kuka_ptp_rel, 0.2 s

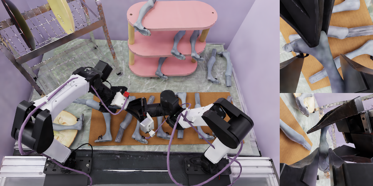R joints 44 94 30 56 -52 -78, 214 56 157, -10 99 -9, 30 11 95, 18. L joints -28 87 67 -57 37 85, 235 96 131, -13 -62 -77, -90 40 -17, 72. Camera -184 19 944, 52 -2 -86, 0 -100 3

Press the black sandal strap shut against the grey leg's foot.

R: PTP_REL {A1 0.21, A2 -0.04, A3 -0.16, A4 0.09, A5 -0.27, A6 0.06}
R: GRIP(0.0)
L: PTP_REL {A1 0.97, A2 0.76, A3 0.89, A4 -0.42, A5 0.20, A6 1.29}
L: GRIP(72.5)
